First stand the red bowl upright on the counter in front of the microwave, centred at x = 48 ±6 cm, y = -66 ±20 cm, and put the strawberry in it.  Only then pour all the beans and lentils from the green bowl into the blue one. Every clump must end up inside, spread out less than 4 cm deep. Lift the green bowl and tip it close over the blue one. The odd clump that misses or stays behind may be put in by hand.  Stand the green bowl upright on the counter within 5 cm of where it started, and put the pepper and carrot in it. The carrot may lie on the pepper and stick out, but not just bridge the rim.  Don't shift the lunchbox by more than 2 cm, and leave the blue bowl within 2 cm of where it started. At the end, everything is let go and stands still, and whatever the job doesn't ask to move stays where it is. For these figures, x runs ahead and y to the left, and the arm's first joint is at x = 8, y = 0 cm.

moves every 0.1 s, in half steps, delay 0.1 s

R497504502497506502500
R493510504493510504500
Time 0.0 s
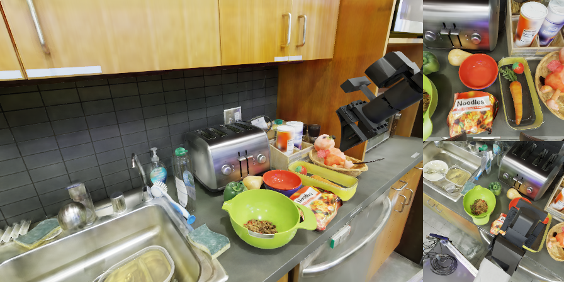C520 R595560387462571559585501553073

R485520510486522511494
R479532516479532516494
R467550523470546519491
R460566527460556523500
R454574529456566528489
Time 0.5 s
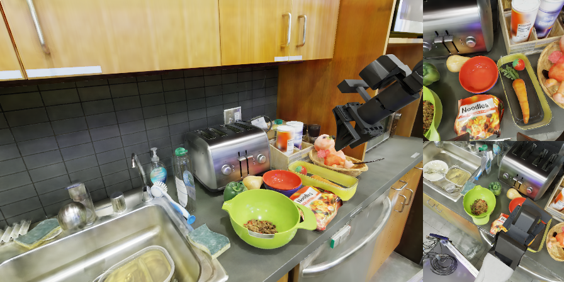C520 R591564389466574558592515536058

R449576528454572532500
R447574529452576533488
R444574531451578535500
R444574531451580535488
R446576527450580537500
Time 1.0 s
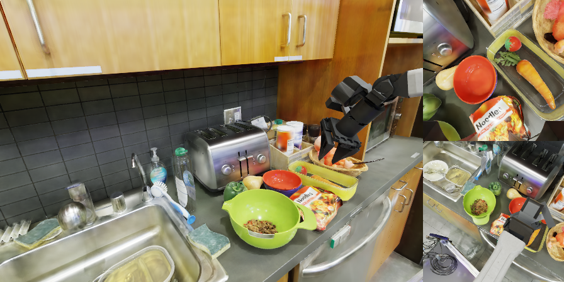C520 R583576396474583549592537487043

R447574524450578534489
R447572524450576534500
R452564521456566532492
R456558513462556529500
R465546508467544523495
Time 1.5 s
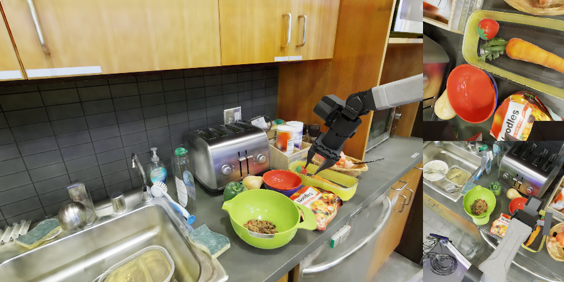C520 R576587401478590539569542441026

R470540505474534519500
R478530502480520513500
R485526498484512508500
R490526495487506506500
R491528494488504503500
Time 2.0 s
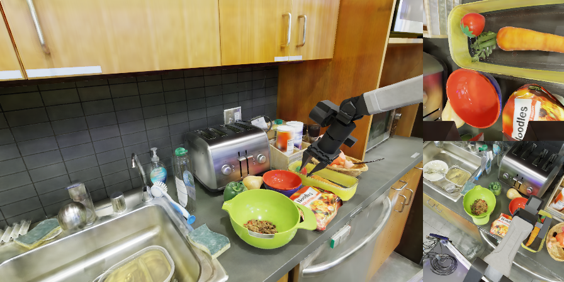C520 R573589403476590536557543430026

R493530493488502500500
R495530492488500500500
R497526492490500499500
R498516494494500502500
R500506496
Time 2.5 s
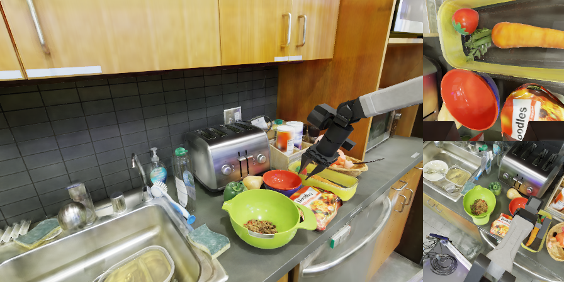C520 R572592402476591532556540428026

R501504497
R501504497
R501504497
R503504498
R503504498
R503504498
R502504496
R502504496
R502504496
R503504498
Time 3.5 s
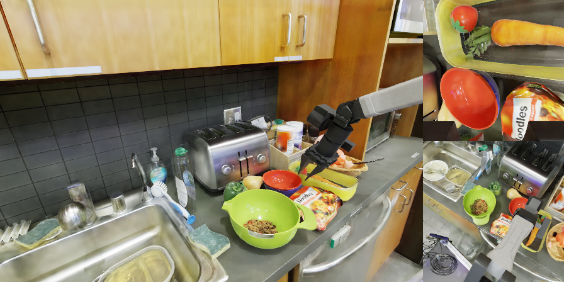C520 R572592402475591532556540427026

hold
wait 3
R498508504
R496516505
R494534509
R491548513
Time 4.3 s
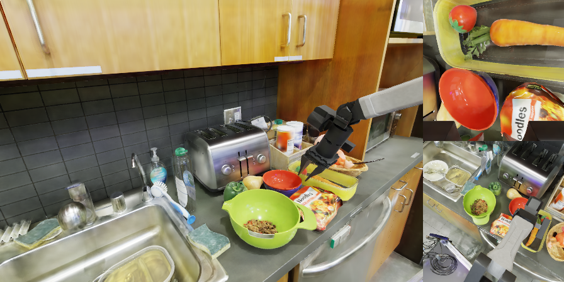C520 R572593402475591532555541428026

R491554515
R489552516
R487538517
R487530517
R491518513
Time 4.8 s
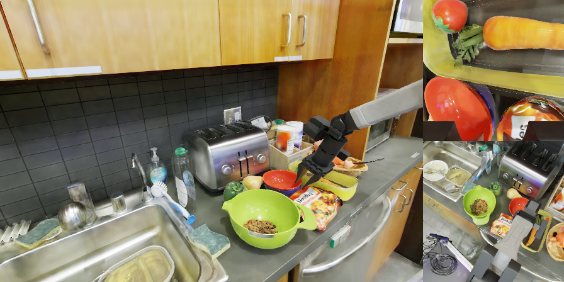C520 R571602404475592531556540427026

R494510509
R498508504
R498510501
R498510501
R500510500
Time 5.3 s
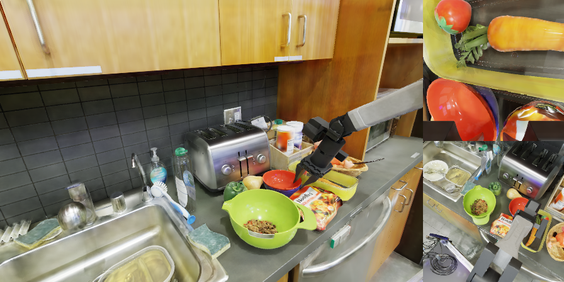C520 R570603405475591532555541428026

R500508500
R500506500
R500506500
R500504500
hold
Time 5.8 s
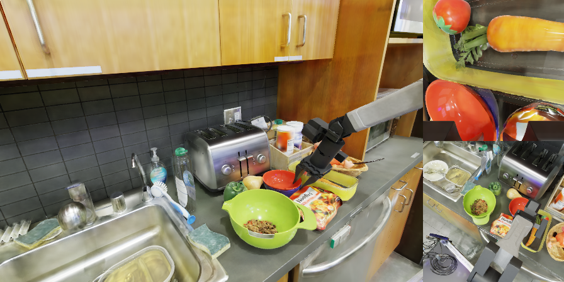C520 R570603406475591532555541428026

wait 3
R501500497499500498487
R501500497499500498487
hold
R500492500
R500492500
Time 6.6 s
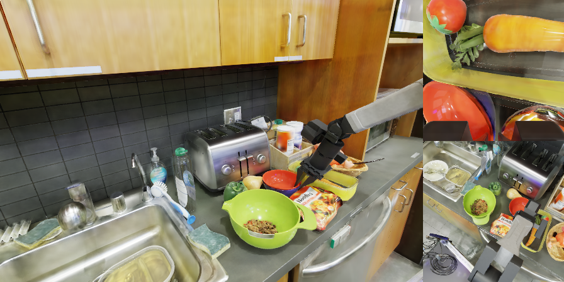C520 R570605405475592531556540427014

R500492500
R500492500
R500492500502500499486
R500492500502500499486
R498492501502500499495
R499492503503500501495
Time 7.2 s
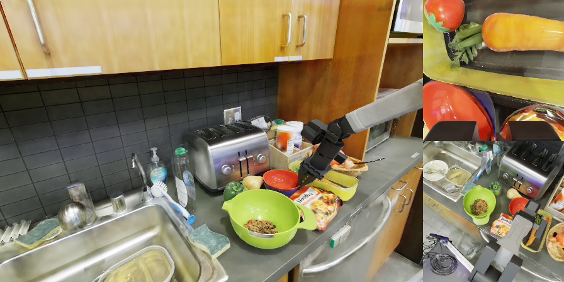C520 R570605405476592531556539427005

R498492504503500501495
R497488502
R494484502
R492478498
R489472498
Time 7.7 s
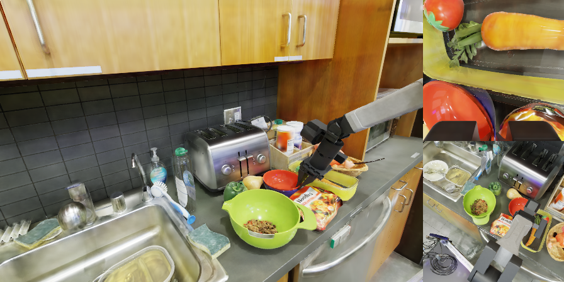C520 R570605404477593530557538427005

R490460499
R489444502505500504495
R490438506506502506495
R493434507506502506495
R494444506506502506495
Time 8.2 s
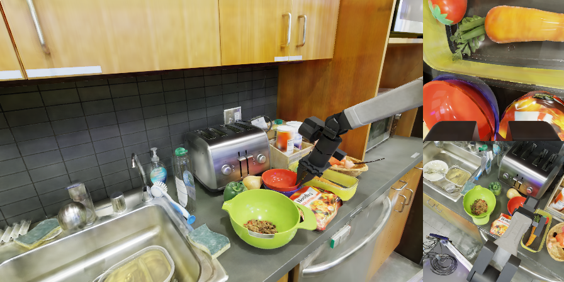C520 R568601403477593528557536426005

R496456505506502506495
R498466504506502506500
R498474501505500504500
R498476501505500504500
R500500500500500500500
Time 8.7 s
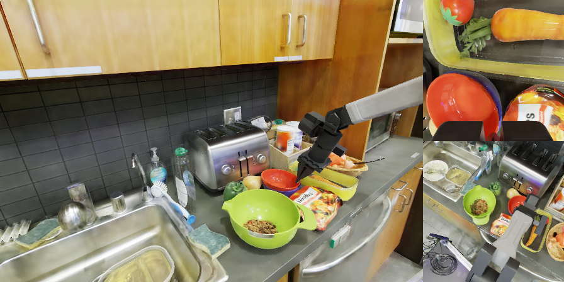C520 R568598403477593529557537426000

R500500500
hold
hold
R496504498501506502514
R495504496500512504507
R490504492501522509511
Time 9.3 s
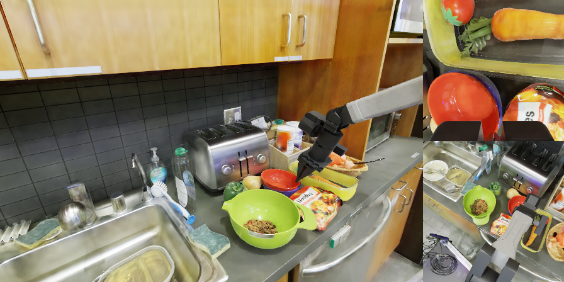C520 R568597403477593529555537425011

R490504488503532512500
R487504487505542516516
R482502490509548518508
R481506503509544518510
R481512515511538517500
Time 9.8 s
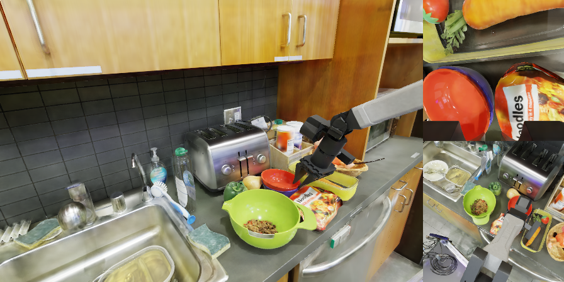C520 R565598397479592533537539416022

R487520527509528514500
R491528531508518509500
R492532529506510506500
R494544525504506502500
R499550517
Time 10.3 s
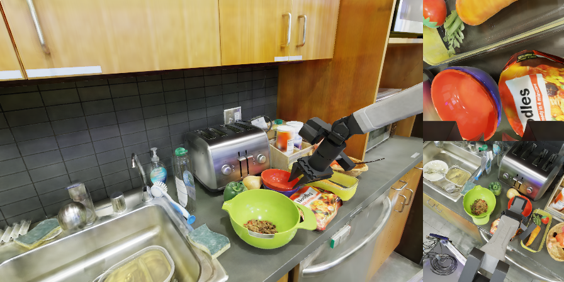C520 R563598401476588540526546415025

R504550510
R506546506
R506542506
R508542505
R508542505
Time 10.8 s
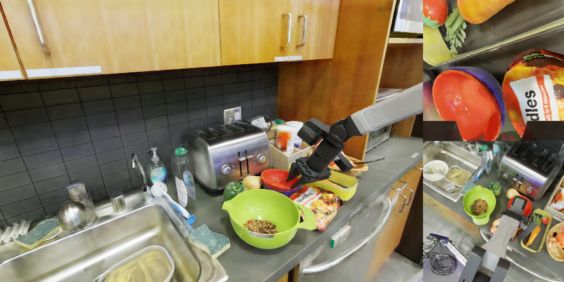C520 R562599402476588541525546415025

R510540501
R508526502
R504510502
R500498504
hold
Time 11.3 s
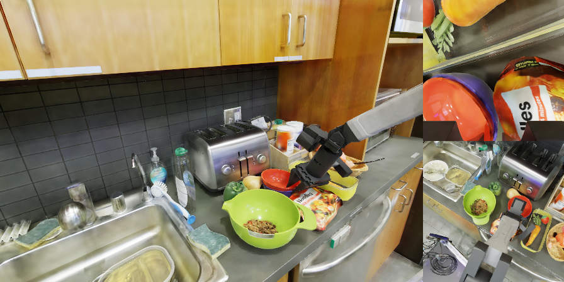C520 R562604402478589540525545414025

hold
hold
hold
R502500499500500500488
R502500499500500500488
R502500499500500500495
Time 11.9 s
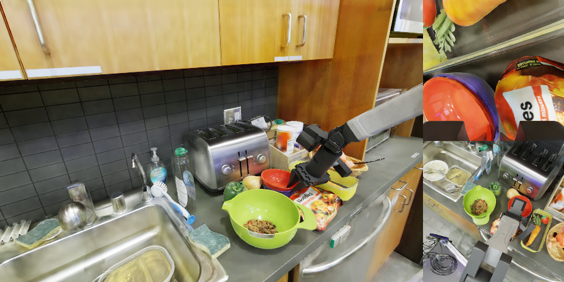C520 R563604401478589540525545414009

hold
hold
hold
hold
R500498500500500500487
